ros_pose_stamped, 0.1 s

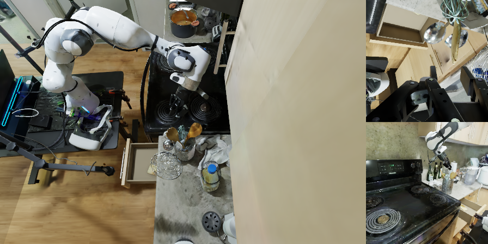R 551 -269 250, -46 -49 -74, 42 -86 30, 37. Camera 572 -733 1117, 3 44 -90, 100 -9 -1
pose: {position: {x: 0.5513, y: -0.2694, z: 0.2497}, orientation: {x: 0.919, y: 0.164, z: -0.288, w: 0.213}}
gripper: {position: 0.0368}

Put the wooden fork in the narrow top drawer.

pose: {position: {x: 0.5674, y: -0.2789, z: 0.2429}, orientation: {x: 0.903, y: 0.156, z: -0.319, w: 0.240}}
gripper: {position: 0.0372}
